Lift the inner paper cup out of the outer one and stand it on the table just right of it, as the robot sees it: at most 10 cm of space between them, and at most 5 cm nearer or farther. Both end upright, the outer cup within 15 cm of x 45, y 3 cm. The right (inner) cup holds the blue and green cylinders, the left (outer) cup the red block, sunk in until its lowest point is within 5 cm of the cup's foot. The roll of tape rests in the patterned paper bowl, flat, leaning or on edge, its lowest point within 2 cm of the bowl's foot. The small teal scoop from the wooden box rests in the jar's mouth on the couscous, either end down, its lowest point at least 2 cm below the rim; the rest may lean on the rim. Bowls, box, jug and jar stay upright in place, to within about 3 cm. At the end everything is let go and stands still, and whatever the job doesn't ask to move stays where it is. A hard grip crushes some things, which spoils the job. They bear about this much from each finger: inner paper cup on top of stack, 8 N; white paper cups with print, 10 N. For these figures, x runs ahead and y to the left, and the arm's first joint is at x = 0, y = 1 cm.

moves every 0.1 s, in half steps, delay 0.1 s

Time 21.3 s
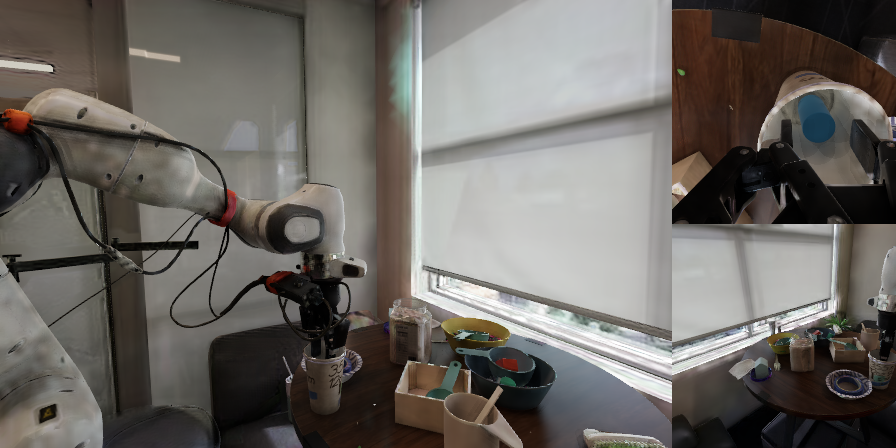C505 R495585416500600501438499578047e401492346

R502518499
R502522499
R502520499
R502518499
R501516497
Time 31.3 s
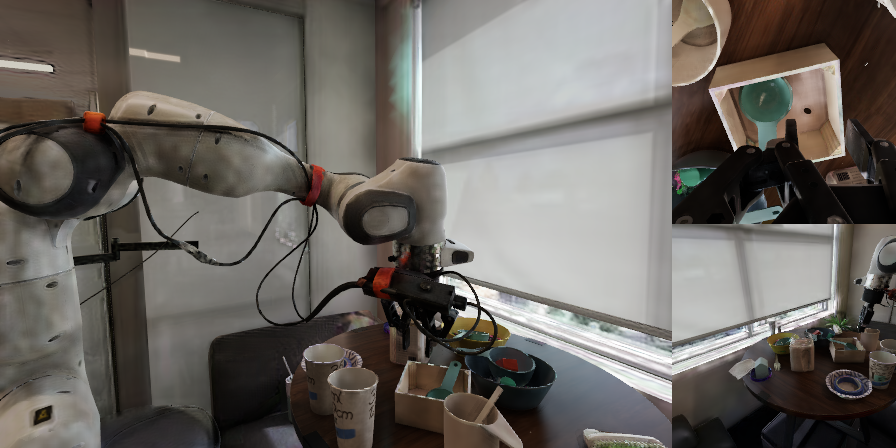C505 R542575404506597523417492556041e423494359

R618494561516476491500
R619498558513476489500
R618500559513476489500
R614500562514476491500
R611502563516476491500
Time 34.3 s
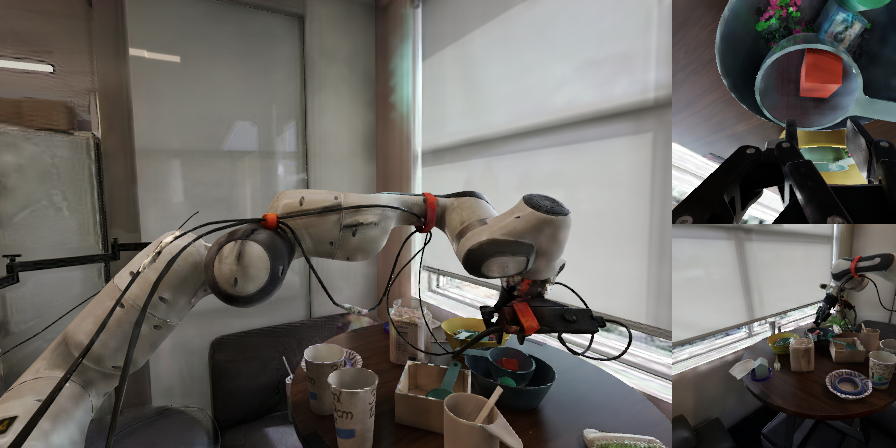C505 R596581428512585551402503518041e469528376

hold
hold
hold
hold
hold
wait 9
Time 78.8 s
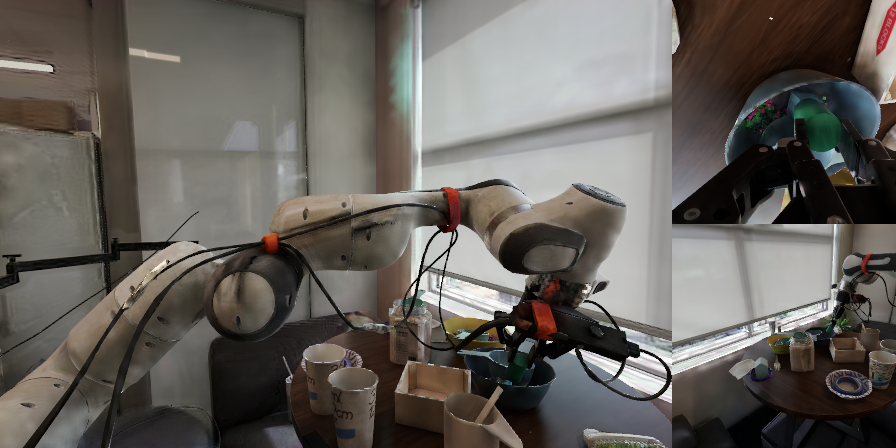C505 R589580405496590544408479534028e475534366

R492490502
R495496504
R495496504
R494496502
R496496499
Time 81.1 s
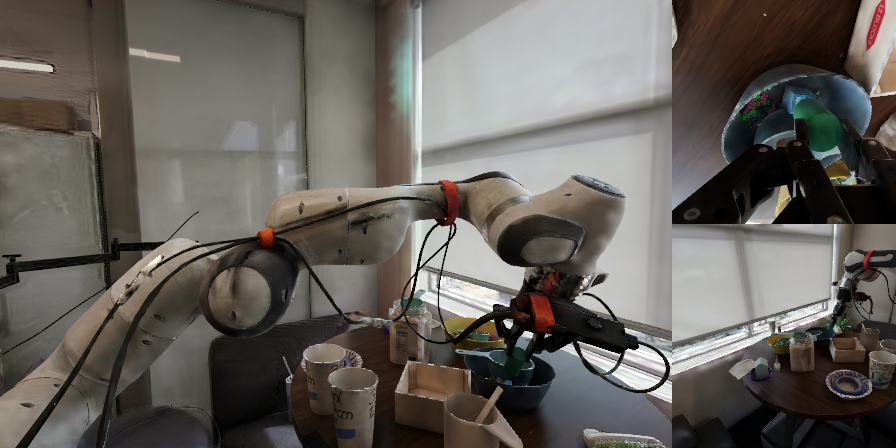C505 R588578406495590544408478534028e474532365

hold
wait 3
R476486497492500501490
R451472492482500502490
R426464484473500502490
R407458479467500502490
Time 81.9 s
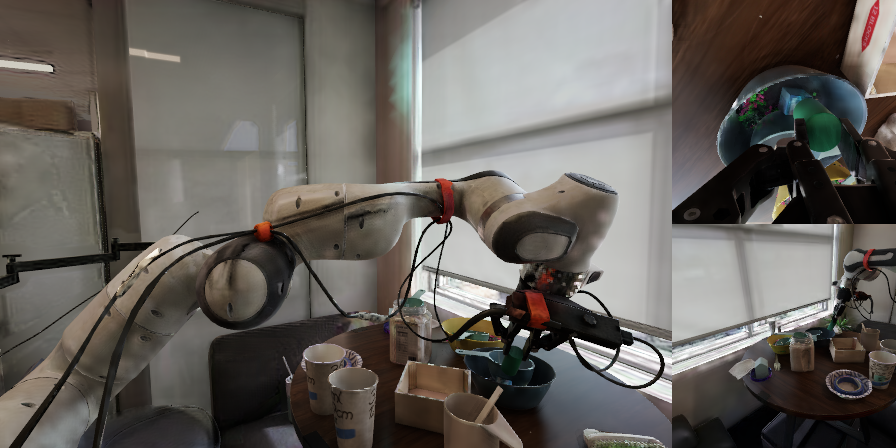C505 R586577406495591541408480534028e471528366

R396460477468504504490
R417474478476506503490
R417482476477506505490
R414488473474506504490
R407488471470506503490
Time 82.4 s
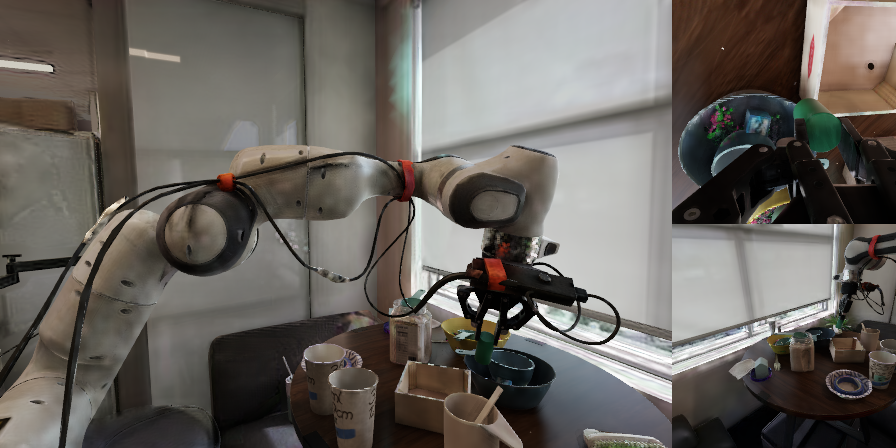C505 R570570403493597524408485536028e457513370

R428488479478506503490
R422484481477508501490
R421482475473508502490
R411482470469508502490
R430484478477508501490
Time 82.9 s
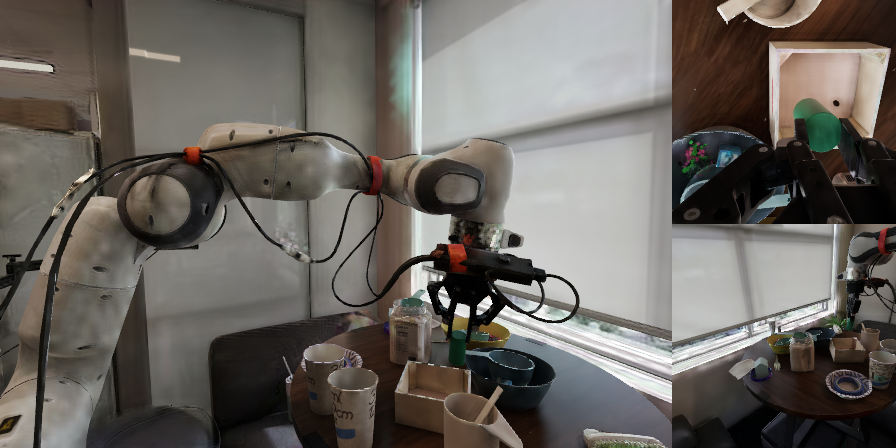C505 R555568401491599509408489538028e445504370

R424484480477508501490
R421482475473508500490
R411482470469508502490
R429484476475506502490
R423482476475506502490
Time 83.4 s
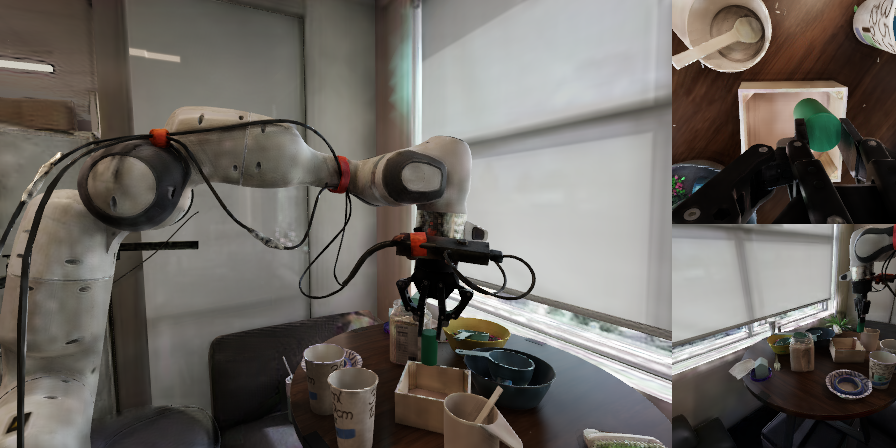C505 R541566399491599494408494539028e434498368

R418482474473508500490
R407480471469508502490
R428482477475508500490
R426482478475508500490
R422484472473508500490
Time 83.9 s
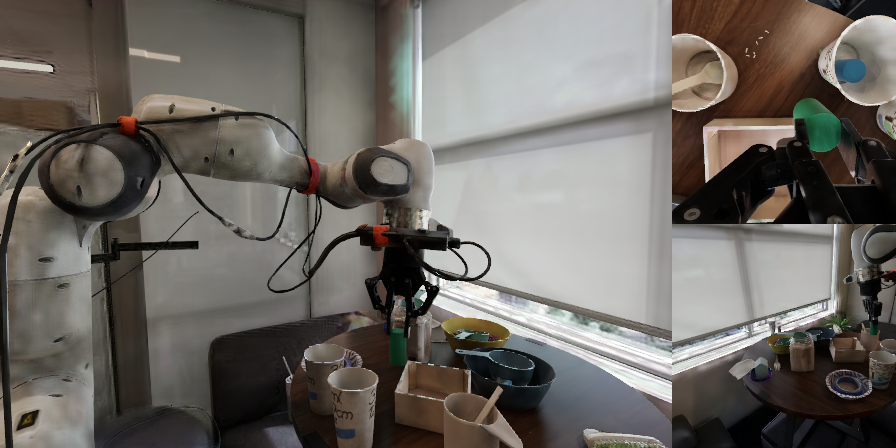C505 R528565396490598481408498540028e425495365

R410484468468508500490
R431484476474508498490
R431492474474508498490
R428498471472508498490
R443500472476508497490
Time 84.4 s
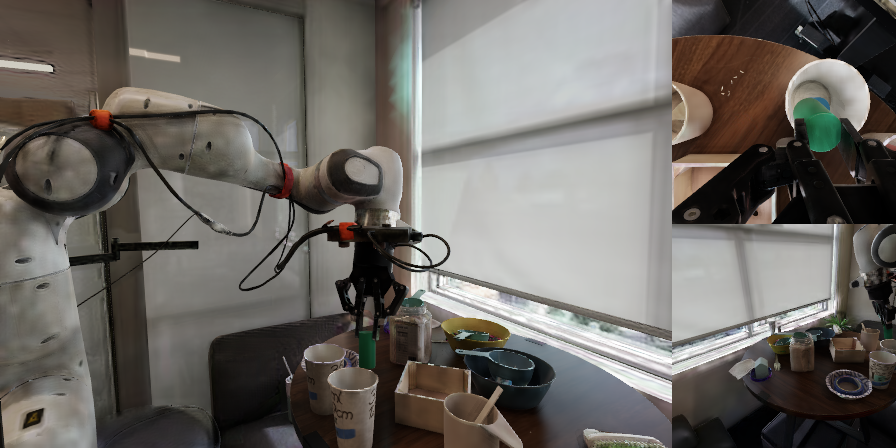C505 R513565393488593466408502539028e417493361

R463510476480508496490
R483520478486508496490
R497528478490508495490
R507536481492508494490
R513538483494508494490
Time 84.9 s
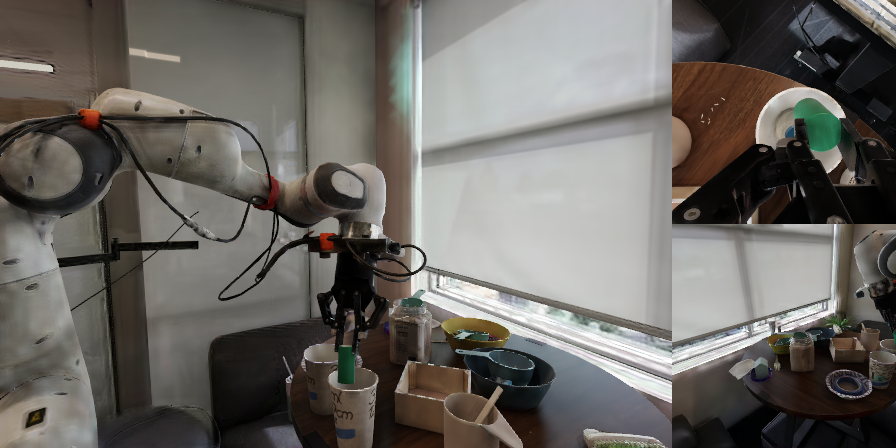C505 R506570391487590459408504539028e414492359

R515540482496508493490
R518538484498508492490
R520536483498508492490
R520524485498508492490
R522518489496508493490
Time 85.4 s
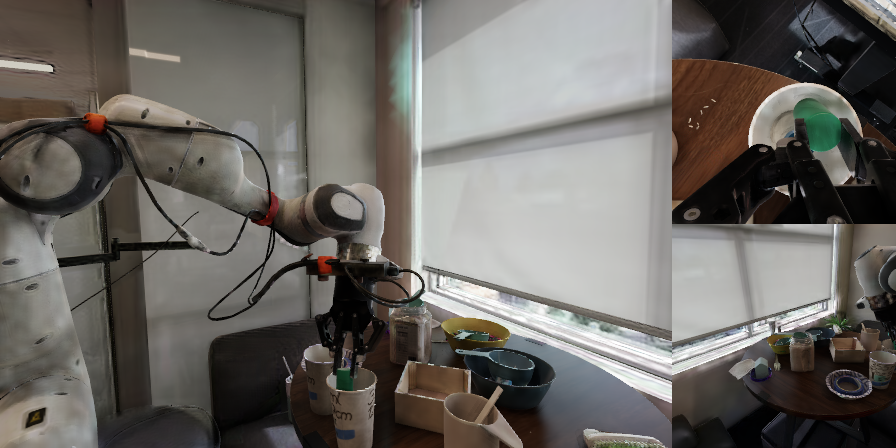C505 R505581389487590459408504539028e414492359

R522514491496508493490
R525510492496508493490
R525510494496508493490
R527504493496508493490
R527506493496508495490
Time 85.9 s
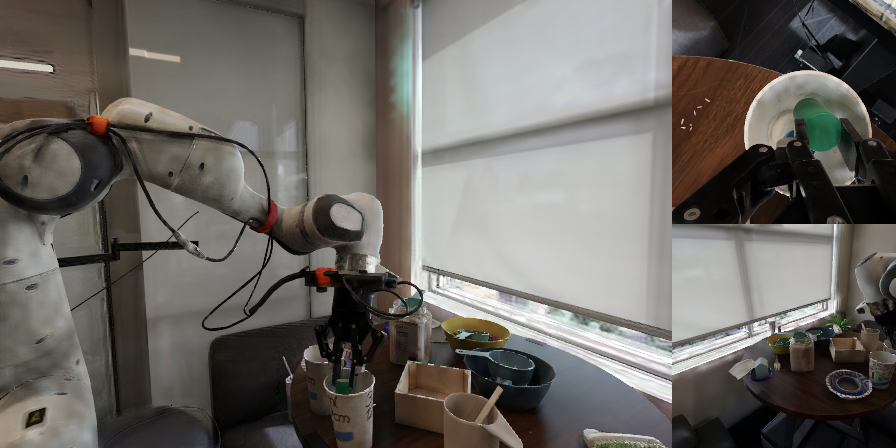C505 R505584389487590459408505539028e414492359

R527508493496508495490
R529510493496508495490
R527506493496508495490
R527502493496508495490
R527496493496508493490
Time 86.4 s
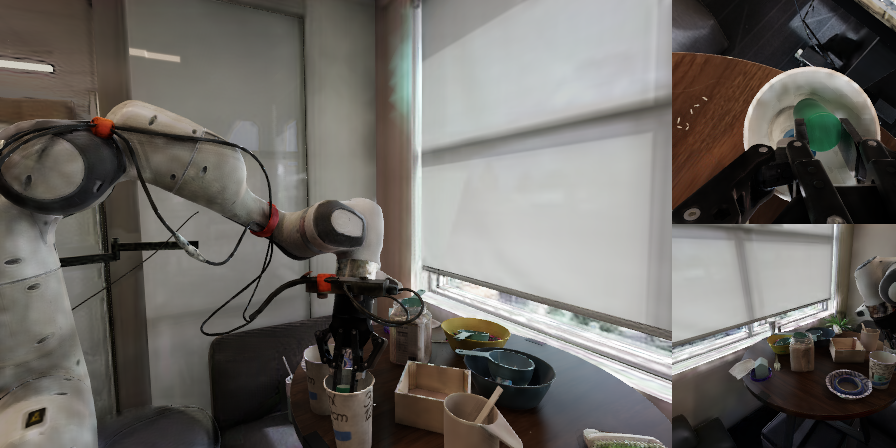C505 R505587389487590459408504539028e415492359

R527494493496508493490
R527492493496508493514
R525492494496508495506
R523492495496506495506
R520492498
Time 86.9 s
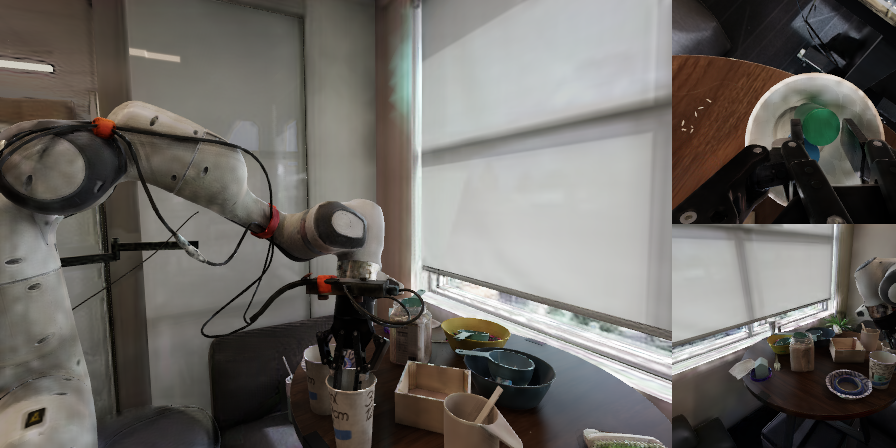C505 R507587388488590458409507541033e415493360

R515494501
R508496504
R503498501
hold
R496498499
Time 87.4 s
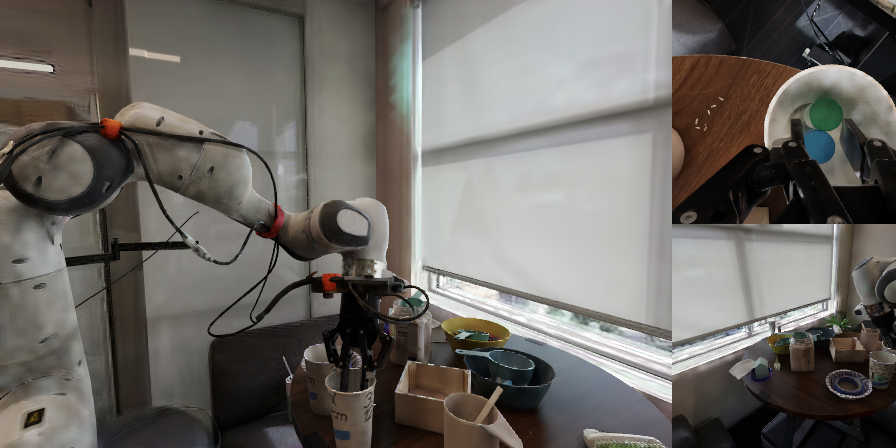C505 R509586388489590458410508542034e417493361

R495498497
R495498497
R495498497
R495498497
R495498497
R496498499
R496498499
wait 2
R492476501
R483454499
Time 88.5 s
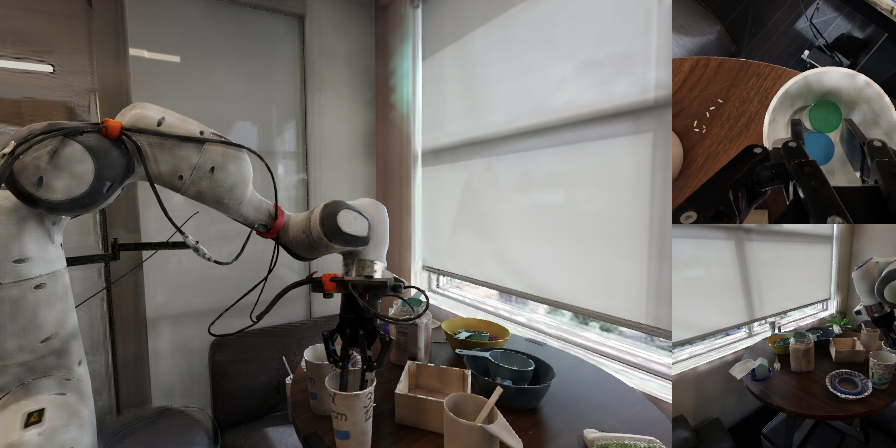C505 R509586388488590457410508542034e417493361

R479434500
R480422502
R480410504
R482404504
R482398504503496501540
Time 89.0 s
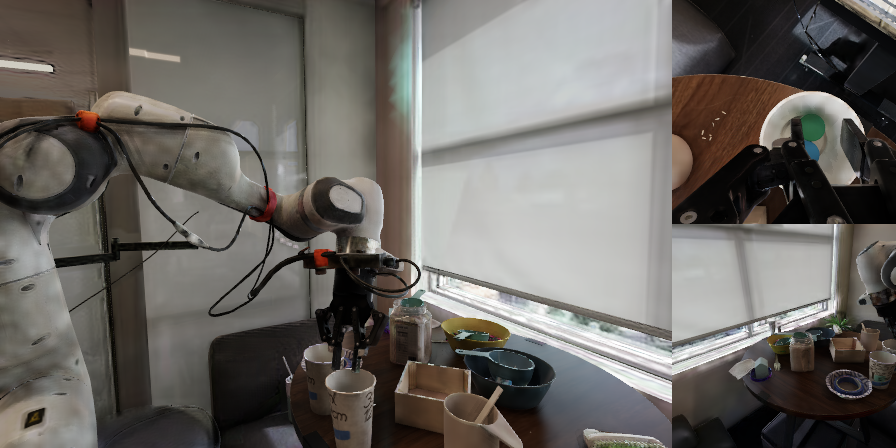C505 R505572387488590457410509544034e412492358

R485396505503496501540
R491428505503496501540
R496460508503496501534
R501488508501496502526
R501502508501496504517
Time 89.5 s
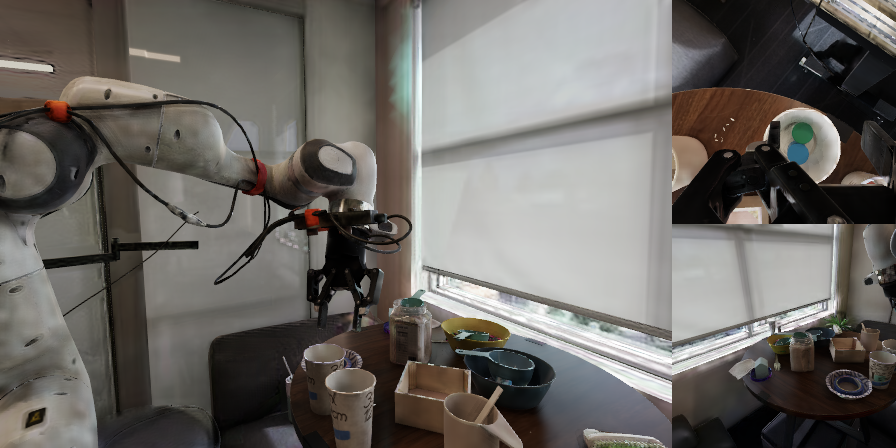C505 R503559387489590458411509544067e409492356

R501506508501496504508
R502506508
R502504506
R502502506
R502500506
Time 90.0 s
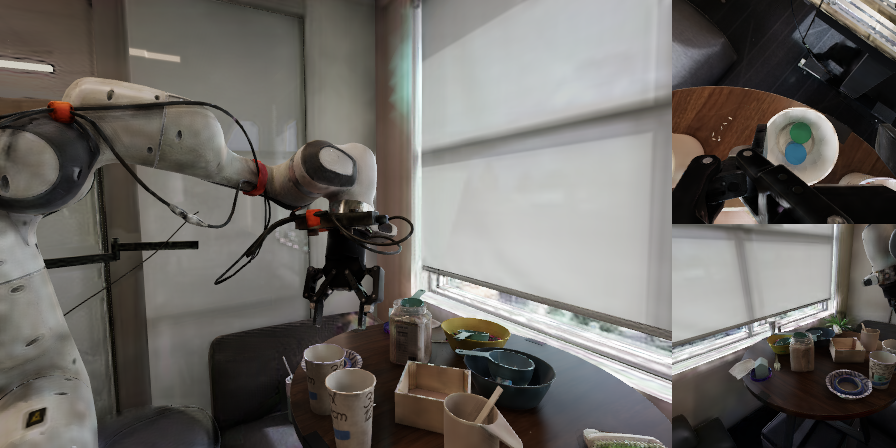C505 R503559387488590457410508542080e410492356

R501498504
hold
hold
hold
hold
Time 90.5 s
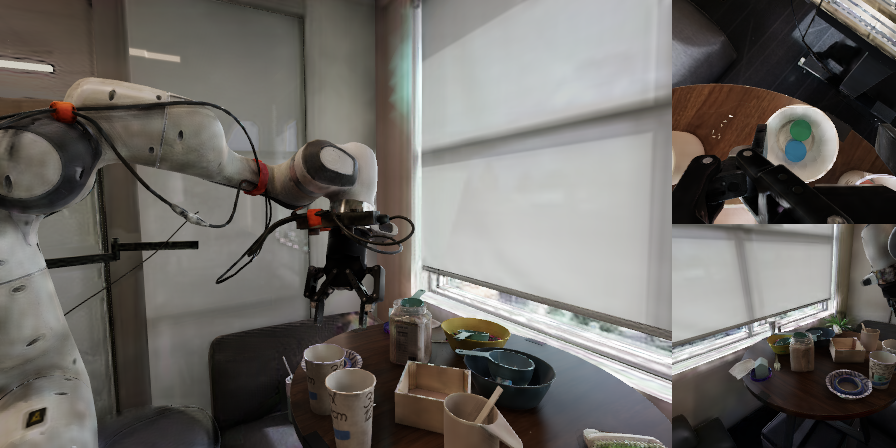C505 R503559388488590458410508542080e410492356

hold
hold
hold
hold
hold
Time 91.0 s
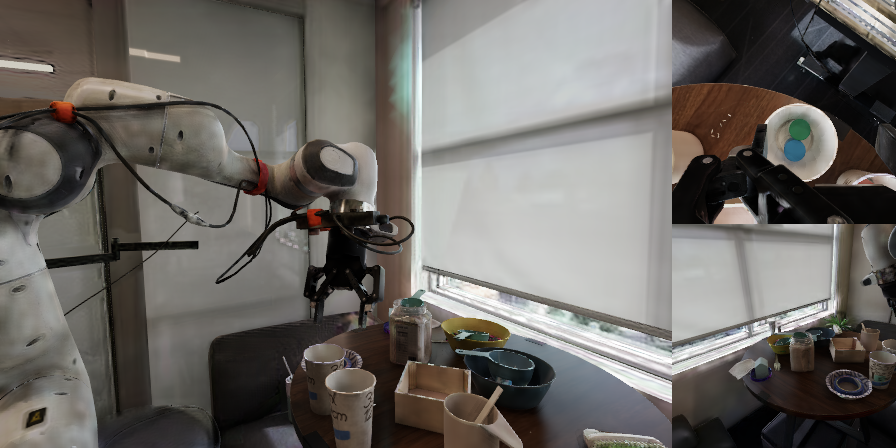C505 R503559388488590458410508542080e410492356

hold
hold
hold
hold
hold
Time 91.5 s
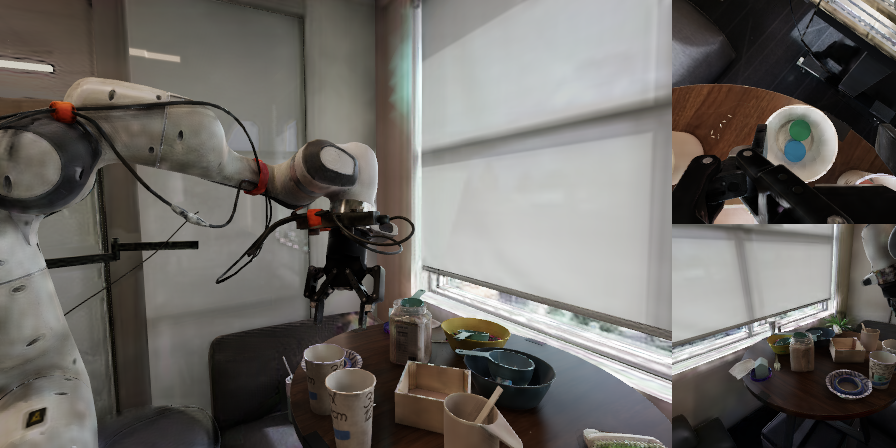C505 R503559388488590458410507542080e410492356

hold
hold
hold
hold
hold
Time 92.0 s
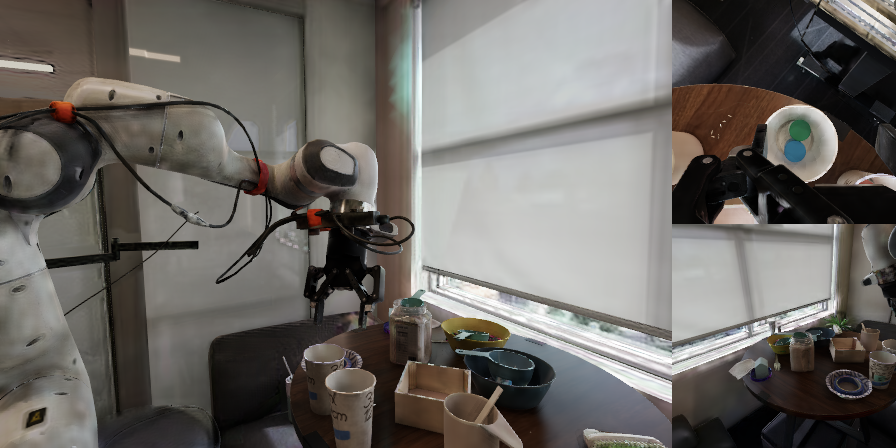C505 R503559388488590458410507542080e410492356

done
